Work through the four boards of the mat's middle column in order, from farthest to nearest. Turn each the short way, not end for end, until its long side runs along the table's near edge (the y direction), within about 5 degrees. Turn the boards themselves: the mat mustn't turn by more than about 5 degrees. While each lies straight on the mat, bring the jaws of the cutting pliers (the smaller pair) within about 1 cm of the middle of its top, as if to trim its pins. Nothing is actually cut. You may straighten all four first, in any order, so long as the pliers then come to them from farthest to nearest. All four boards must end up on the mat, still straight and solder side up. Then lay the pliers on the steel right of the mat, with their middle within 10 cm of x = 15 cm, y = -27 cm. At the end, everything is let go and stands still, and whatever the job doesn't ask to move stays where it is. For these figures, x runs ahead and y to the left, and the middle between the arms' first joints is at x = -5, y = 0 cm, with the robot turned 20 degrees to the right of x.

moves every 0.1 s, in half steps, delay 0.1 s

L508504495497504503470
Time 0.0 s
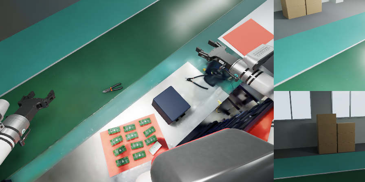C567 R569624352447525581584502554064e597618237 L416626300494557582600501507065e449615208

L517508489494508504470
L534520477486516510481
L550528465480524514500
L565536454475534514500e472488468
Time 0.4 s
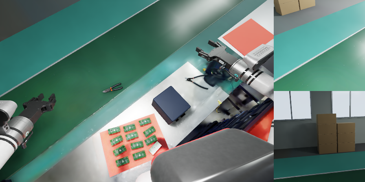C567 R569624352447525581584502554064e597618237 L421628297498562578600506498036e448615206

L574540447473540515500e467484468
L573542442475544516500
L574542445475544514500
L576544445477546510500
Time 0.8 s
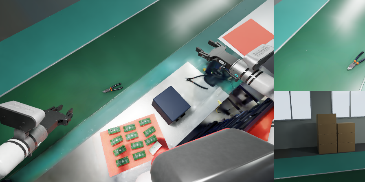C567 R569624352447525581584502554064e597618237 L439638285513578562592514463036e443612202

L578542446479548509500
L578540446483548506500
L578540446483550504500
L576540445485550501500
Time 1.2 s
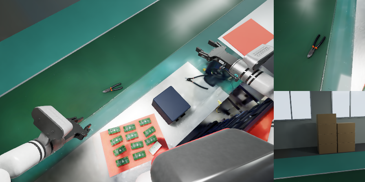C567 R569624352447525581584502554064e597618237 L453645275526585546575512434036e441612201

L578540446488550498500e488492487
L578540446489548494500e489492485
L574540445489548494500
L567534453494544493500
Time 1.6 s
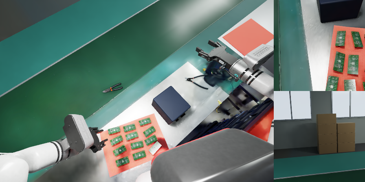C567 R569624352447525581584502554064e597618237 L470654264541587525545505411036e440611199

L562530461497538490500
L542520473497524492500
L528512483498514495500
L514506492499508497500e493496497
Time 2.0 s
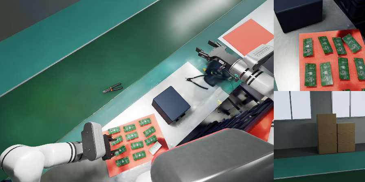C567 R569624352447525581584502554064e597618237 L481660256550586512522500402036e441611199

L504502500e491494496
hold
hold
hold
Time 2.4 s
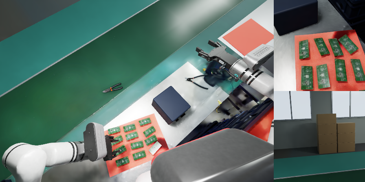C567 R569624352447525581584502554064e597618237 L481660256551585511521500402036e441611199

hold
L511506500
L521514501
L546534502
L564550505
L574554507
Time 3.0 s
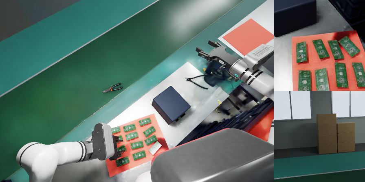C567 R569624352447525581584502554064e597618237 L487665256550586510521500402036e444613199

L573554506502500501500
L552538505e515506495
L533524504e492498499
L508512501
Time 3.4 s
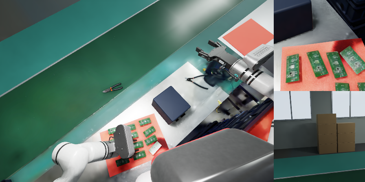C567 R569624352447525581584502554064e597618237 L500674257551586511521500402036e452616198

hold
hold
hold
L501506503
L500512504
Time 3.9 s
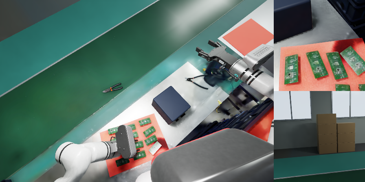C567 R569624352447525581584502554064e597618237 L501675257550586511521500402036e451616198

L501518503
L504520501e482494502
L503518499e478492500
L496516500
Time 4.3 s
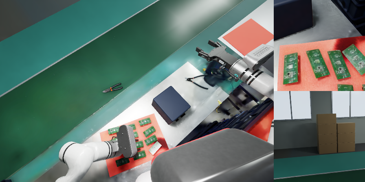C567 R569624352447525581584502554064e597618237 L501679258550586511521500402036e450615198

L498510499500500500485
L502502501498500499485
L503500499498500499491e485494505
L501502498500500500494e484494503
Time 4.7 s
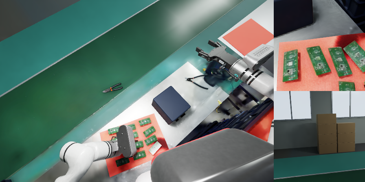C567 R569624352447525581584502554064e597618237 L501680258550586511521500402027e448615198

L498498499499498502494
L497492501499494502494
L501492503499480502504
L502498501499468502500
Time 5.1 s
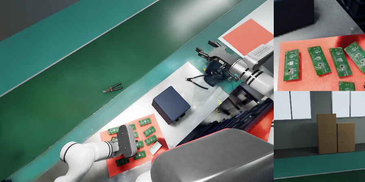C567 R569624352447525581584502554064e597618237 L501680258549586513525500403027e448614197

L505500498500460500500e526500443
L504500500501454498500e532496437
L503500499503460499500
L503500499501464496500
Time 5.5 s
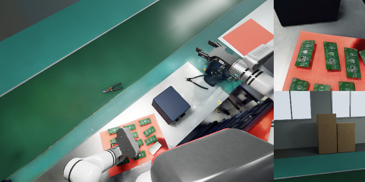C567 R569624352447525581584502554064e597618237 L501680258542587526552500415027e454614187

L504502500501476496500
L504508500501488498500
L506504500501494498514e479494499
L506502500501498498506e469494503
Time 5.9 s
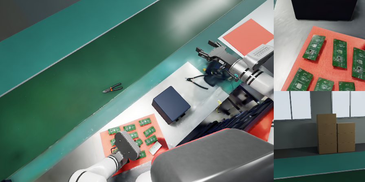C567 R569624352447525581584502554064e597618237 L501680259539586533566500424030e459614180

hold
hold
L505498498
L505498498
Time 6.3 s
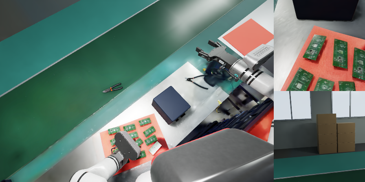C567 R569624352447525581584502554064e597618237 L501681258539586533565501424033e457613180

L503500499
hold
hold
hold
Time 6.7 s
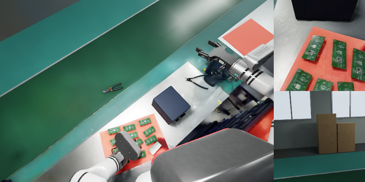C567 R569624352447525581584502554064e597618237 L501681258539586533565500424033e456613180

L500486500
L500472500
L498468499494496500500
L499472497487492499500
L504480495475480499531e498520561
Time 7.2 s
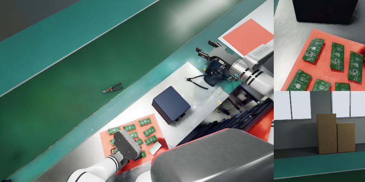C567 R569624352447525581584502554064e597618237 L501676257539587531566497425033e456614183

L504490491460468500531e503524589
L504492489449460504520
L509492486441452508500
L515492484440450512500e539506628
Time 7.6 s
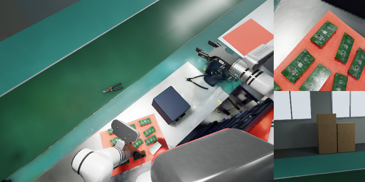C567 R569624352447525581584502554064e597618237 L500675254531595510585477452063e459618201

L517494483441450514500e504486625
L510498485445452522500
L506500483445450526500
L508502486454458525500
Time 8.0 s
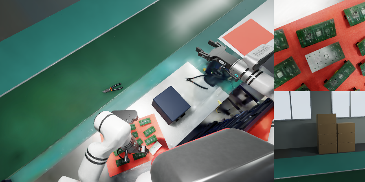C567 R569624352447525581584502554064e597618237 L503675249520594474598482509063e463615226

L507504488460466526500
L507502494474476518500
L507500498486488510500
L504500500494494504500
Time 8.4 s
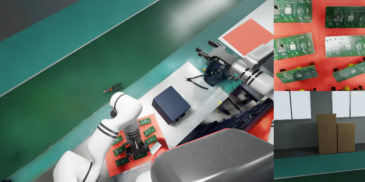C567 R569624352447525581584502554064e597618237 L503676247513590458596499528063e465610238

Le493494508
Le492496505
hold
hold
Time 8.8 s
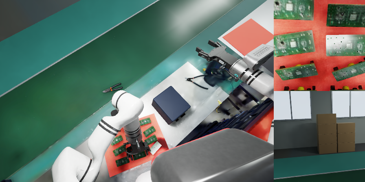C567 R569624352447525581584502554064e597618237 L504675247513589457595500530063e464609239

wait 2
L500504500
L501510498
L501518498
L501524498e479490509
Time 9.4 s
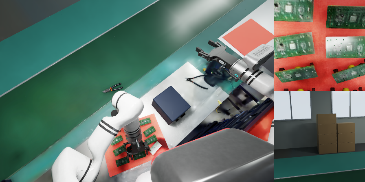C567 R569624352447525581584502554064e597618237 L504677247513589457595500530063e464609239

L501520498e475486514
L495514502
L497508501500500500487
L498504499498500499487
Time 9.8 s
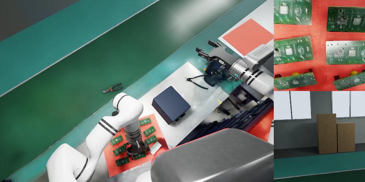C567 R569624352447525581584502554064e597618237 L504680247513589457595500530059e461607241

L498502499498500499491e479484516
L498502499500500500494e476480519
L498496499500498500494
L498492499500496500494
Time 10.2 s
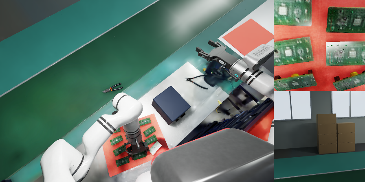C567 R569624352447525581584502554064e597618237 L504680247514589457595500530057e458605243

L498494499502486501504
L498498499502476501500e467496490
L498500499500466500500e457496484
L496500500500458500500
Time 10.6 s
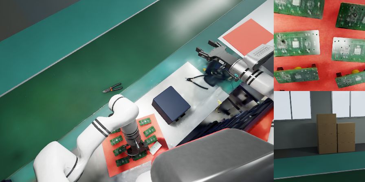C567 R569624352447525581584502554064e597618237 L504679247520590461589500545057e453605240

L494502498498464499500
L496502499498470499500
L500506500498480499500
L498510499498490499500
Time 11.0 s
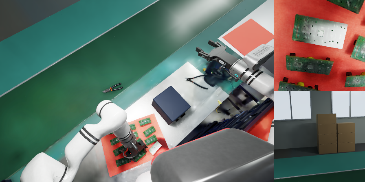C567 R569624352447525581584502554064e597618237 L504680247528589465578500562057e448606235

L498506499500496500514e486490503
L500502500500498500507e484488509
L497500501500500500505
hold
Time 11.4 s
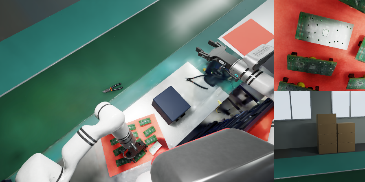C567 R569624352447525581584502554064e597618237 L504681247529589465576500564062e447606235

hold
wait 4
L500490500
L500478500
L499468504
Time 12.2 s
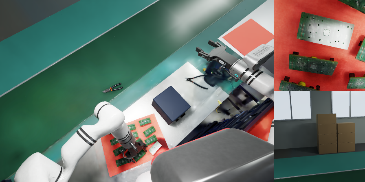C567 R569624352447525581584502554064e597618237 L504679247529589465576500564063e446605236

L497466507502504501500
L491480524507512503500
L486496537511518504500
L476502557514528508500
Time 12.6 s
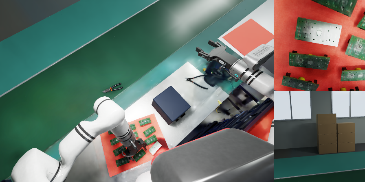C567 R569624352447525581584502554064e597618237 L503675250526590466580499560063e446602239

L470502572518536509500e519460558
L476502570515534510500
L477504562512530509500
L486502542509522505500
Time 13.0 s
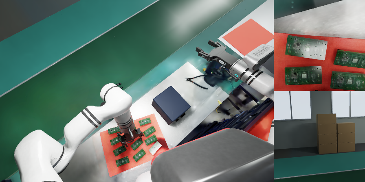C567 R569624352447525581584502554064e597618237 L496676264512595472593499536063e450596249

L493502525505512504500
L498502510501506503500
hold
hold
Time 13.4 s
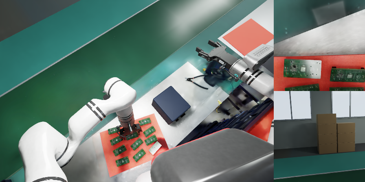C567 R569624352447525581584502554064e597618237 L495676267509596473595500531063e452593252

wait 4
L498504499
L498510499
L500516500
L501522498
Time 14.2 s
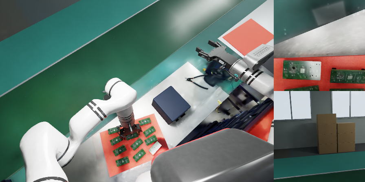C567 R569624352447525581584502554064e597618237 L495677268508596473595500530063e452594252

L501520498
L501514498
L503508499501498498487
L501504498501498498487
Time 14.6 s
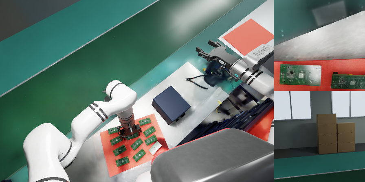C567 R569624352447525581584502554064e597618237 L495681267509596473595500531059e453595251

L500502500500500500492e493488506
L500502500500500500494e495486509
L500498500500498500494
L500492500500496500494
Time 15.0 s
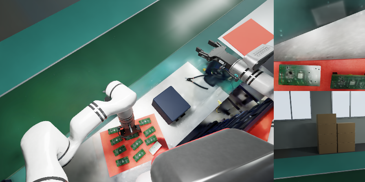C567 R569624352447525581584502554064e597618237 L495681267509596474595500531057e452594252

L501494498500486500504
L501496498502476501500
L501500498502466501500
L503500499501460498500
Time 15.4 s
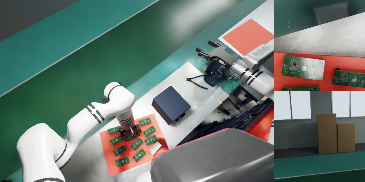C567 R569624352447525581584502554064e597618237 L496680267511596475590501543057e450594250

L501500498499464497500
L499500497498470499500
L500504500500482500500
L499508502501492498500
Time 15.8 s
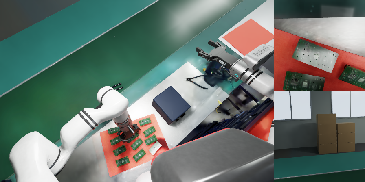C567 R569624352447525581584502554064e597618237 L496680266517596478578501563057e446596246

L499506502501496498514
L500502500500498500507
L500502500500498500505
hold
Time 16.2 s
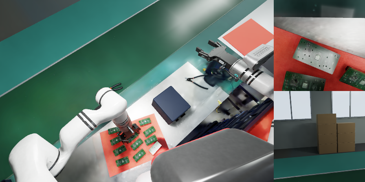C567 R569624352447525581584502554064e597618237 L496681267518596479577500564063e446597246

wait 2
L500486500
L500472500
L498468506502504501500
L496472509502508501500
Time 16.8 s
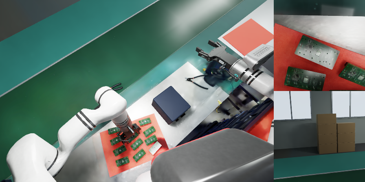C567 R569624352447525581584502554064e597618237 L496678266518596479577500564063e446596246

L492484521504522501500
L488494532507536503500
L488500538507542505500
L489504541507546505500
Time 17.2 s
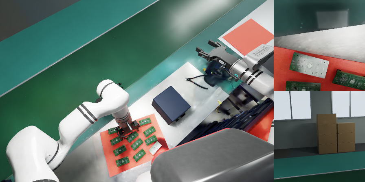C567 R569624352447525581584502554064e597618237 L494675271512597479588499548063e447592250

L492502531506534502500
L497500520504522501500
L499500508502510501500
L503500503
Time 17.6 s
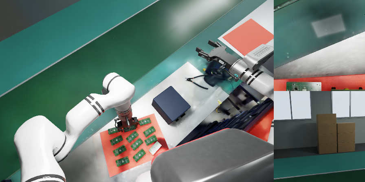C567 R569624352447525581584502554064e597618237 L492676276506598480596500528063e452589255

hold
hold
L502504501
L502508501
L502516501
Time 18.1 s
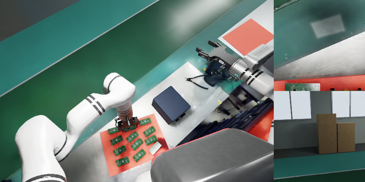C567 R569624352447525581584502554064e597618237 L492677276506598480596500527063e452590255

L500522500
L501518498
L501512498
L500508500500500500487
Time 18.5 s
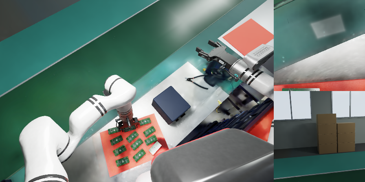C567 R569624352447525581584502554064e597618237 L492680277506598480596500527063e453591254

L500504500499500502487
L500502500498500499492
L500502500500500500494
L500496500500498500494
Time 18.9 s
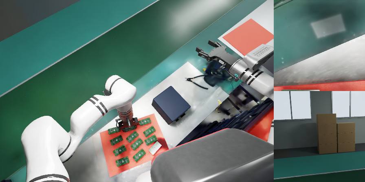C567 R569624352447525581584502554064e597618237 L492681277506598480596500527057e453591255

L500492500500496500494e492488505
L500494500500484500504e487490501
L499496504502474501500
L500498500500464500500
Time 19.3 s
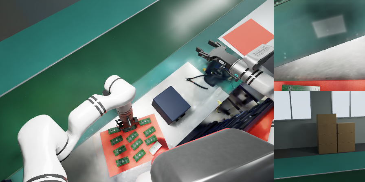C567 R569624352447525581584502554064e597618237 L493680276507598481593501537057e452590254

L499498502501458498500
L499500502501462498500
L497500501500468500500
L499504502500482500500
